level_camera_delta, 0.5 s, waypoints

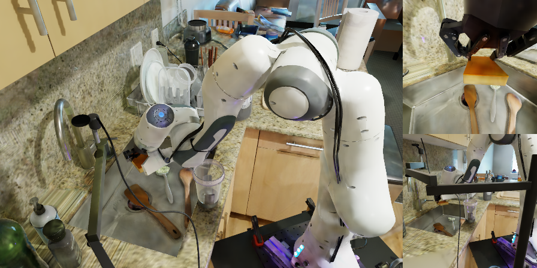R -229 706 749, -36 82 44, 77 0 64, 56. Camera 961, 0 63 78, 100 0 0

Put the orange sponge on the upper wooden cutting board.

R695470597476524485460
